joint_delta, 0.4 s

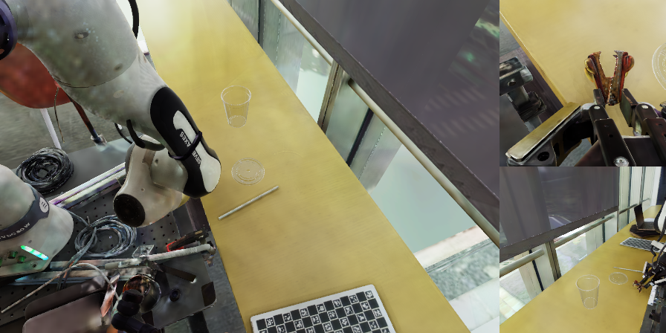R joints -24 26 15 -150 120 139 -9, 410 68 35, 47 59 -65, 82 -56 9, 24. Camera 356 -457 756, 21 56 -80, 94 -35 0

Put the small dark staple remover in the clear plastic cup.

R550380536492365569524476
